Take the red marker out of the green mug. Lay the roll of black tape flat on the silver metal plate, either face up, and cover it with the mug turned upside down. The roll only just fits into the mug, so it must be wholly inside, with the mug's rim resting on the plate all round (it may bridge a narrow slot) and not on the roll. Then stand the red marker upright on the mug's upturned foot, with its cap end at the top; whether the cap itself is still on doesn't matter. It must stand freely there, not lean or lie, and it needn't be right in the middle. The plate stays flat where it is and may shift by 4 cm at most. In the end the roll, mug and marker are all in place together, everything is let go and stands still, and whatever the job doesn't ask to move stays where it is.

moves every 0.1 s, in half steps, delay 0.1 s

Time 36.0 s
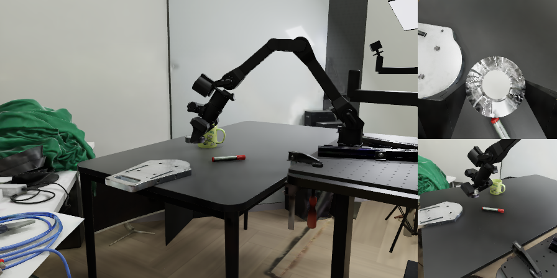C511 R485565553448584512522500598068

R422510391502478501500
R423510389500478500500
R425512393500478500500
R428514399499478502500
R446526421500484500500
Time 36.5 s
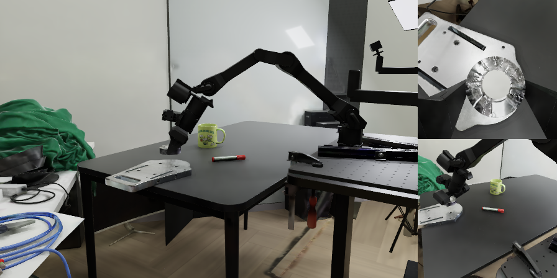C511 R466569525446584501503500600068

R459534442500488500500
R477536471500494500500
R490534490
R498522499
R498512499
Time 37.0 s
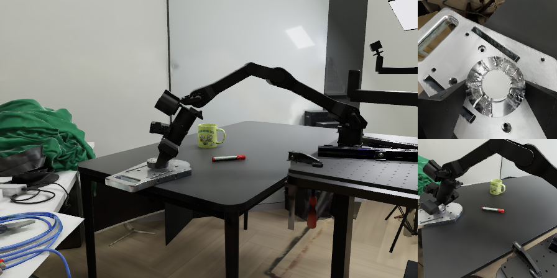C511 R461576518446584498497500600068

R500506500
hold
hold
hold
R500500500500498500514
R498498499500498500506
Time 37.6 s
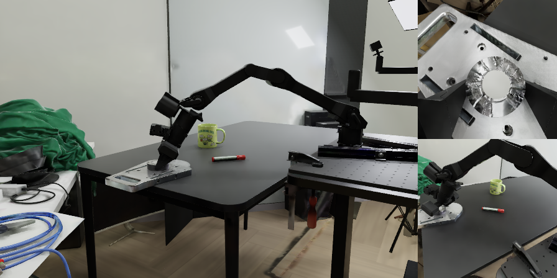C511 R461577518446584498497500600072

hold
R499500502500500500494
hold
hold
hold
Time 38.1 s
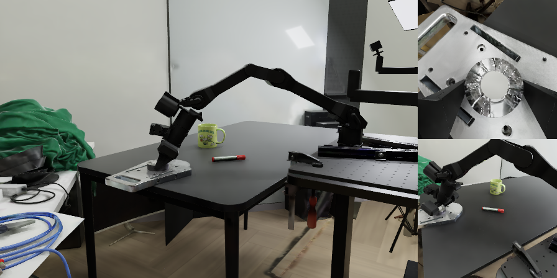C511 R460577518446584498497500600073

hold
R507486499500500500510
R516476500500500500510
R531456511501502503507
R543446525500506504500
R559452554500514512500
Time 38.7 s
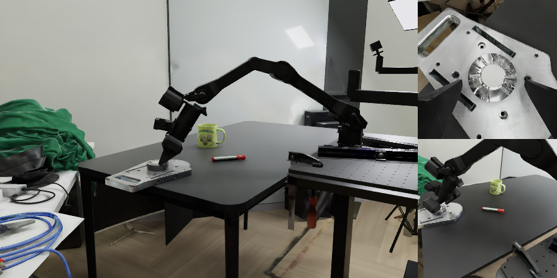C511 R466570520445584499498500600085

R568464578499520518500
R576478596501524523500
R579484607502526524500
R581486608504526525500
R583484609504526525500
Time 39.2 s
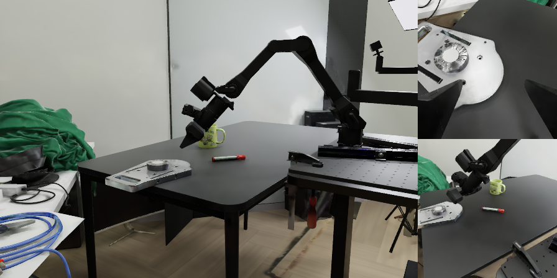C511 R485563543431572512518500598085

R584484610505526524500
R583484609508526523500
R583484609509526524500
R583484609509526524500
R581486608509526524500
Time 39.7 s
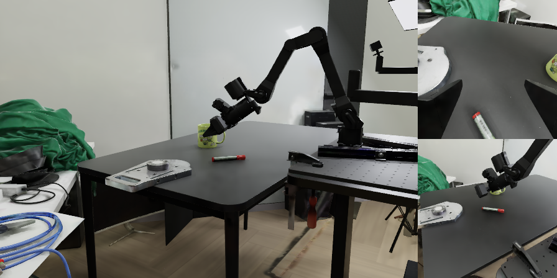C511 R503559568424557531538500593085

R579488607510524522500
R561504599510514519496
R542518595510506519500
R526536588508496518500
R513544586509490517500
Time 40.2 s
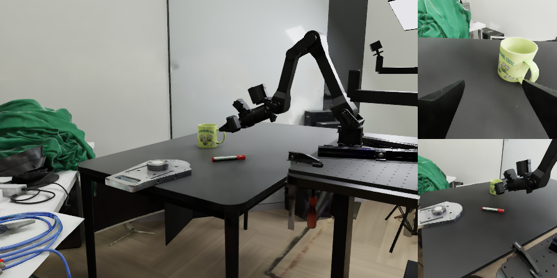C511 R519561596419538545550502587080

R507544577510488515500
R505540572513490514500
R504528550510494510500
R504518534506496506500
R501508514
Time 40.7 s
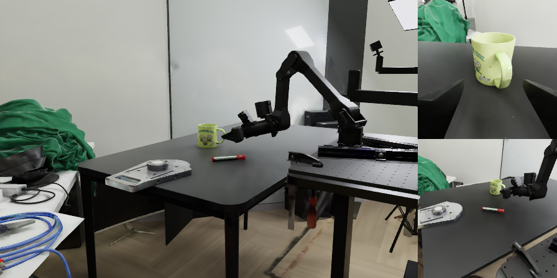C511 R520570611413526542543501590080

R500502504
hold
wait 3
R493508505502500504500
R484518507503500506500
R472528509504500509500
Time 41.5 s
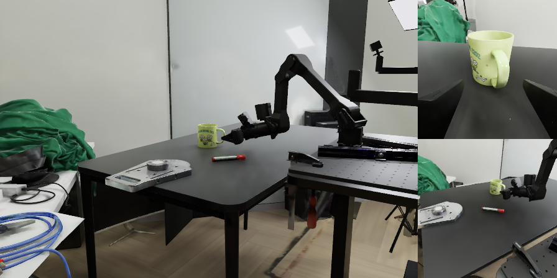C511 R519571612412524541542500591080

R463534513505500512500
R465526512506500510495
R471514511505500507495
R483504506502500504479
R490500501499500502485
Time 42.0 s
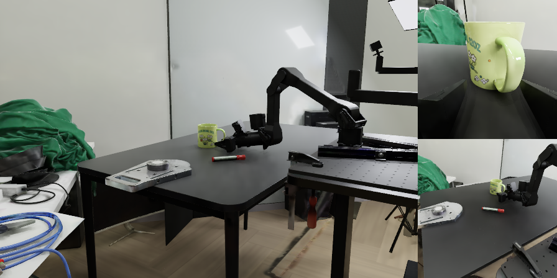C511 R512577615411516542542499591065

R495498497500500500475
R497500498500500500489
R494500499500500500476
R490500501500500500494
R489498503500500500483
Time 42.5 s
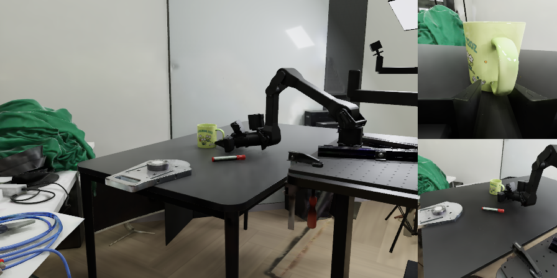C511 R510577614411516542543500590019

R489498503
R495500501500500500480
R498500499500500500483
R500502500500500500485
R500500500500500500485
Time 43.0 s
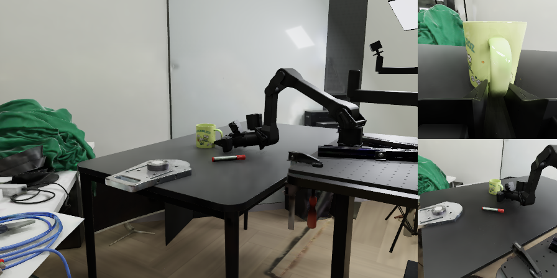C511 R509577615411516542542500591015

R500500500500500500485
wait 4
R497494501490500497490
R496488502482502495490
R494476503462506494490
R491468504447510495490
R486468504440516500490
R487474506440518505490
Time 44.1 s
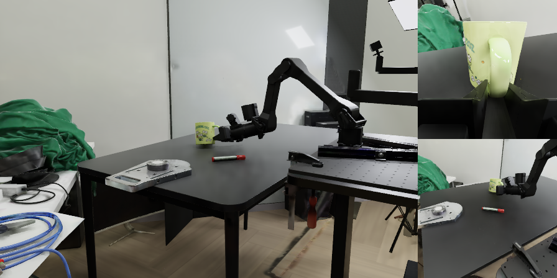C511 R508573616414531541549523584015

R487476506439520509490
R486476504438522511490
R488480505439526514490
R489482503441526515490
R492486502443526518490
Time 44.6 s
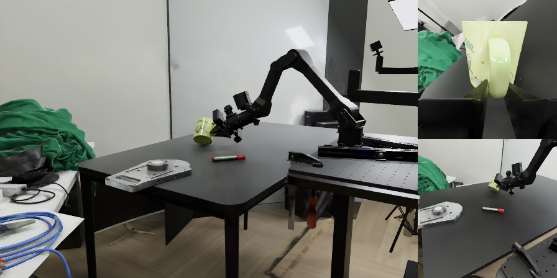C511 R505568617420546538560567543015

R494488503445528519490
R491474488446528527490
R488462472445526531490
R480446442445520536490
R470434423446514538490
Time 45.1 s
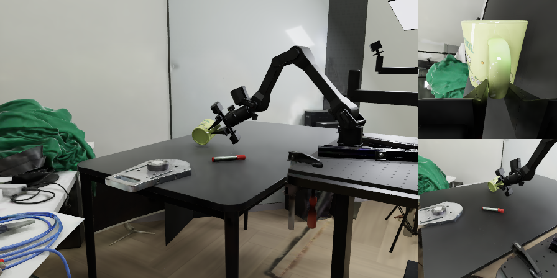C511 R502562611419547536547588491015

R459440398447508537490
R452450387448502535490
R448454381447498532490
R449452379445496528490
R452454378441496526490
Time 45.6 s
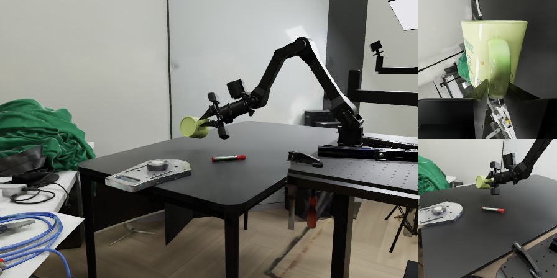C511 R491551586410537522523585453015

R453460377439494525490
R462474377436492523490
R468482374434490522490
R473486374432488519490
R476490373429486515490
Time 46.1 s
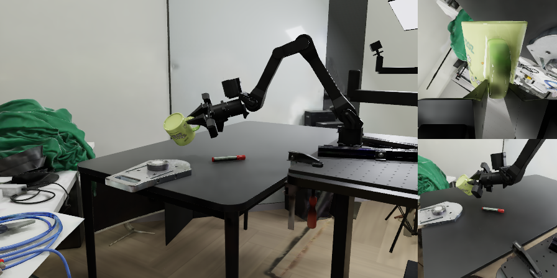C511 R480545551403524499512546412015

R475492378432484510490
R477494379433482508490
R479496400450486506490
R480500417466490504490
R483500449485496503490
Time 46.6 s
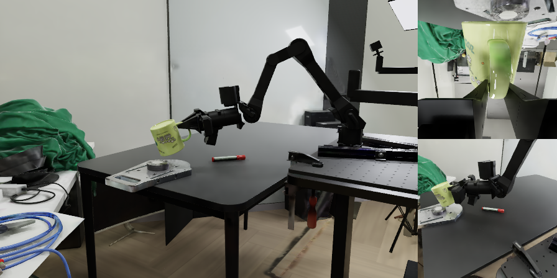C511 R475545525403515481520502402015

R488500472
R494496490
R498492496
R499492502
R497492501
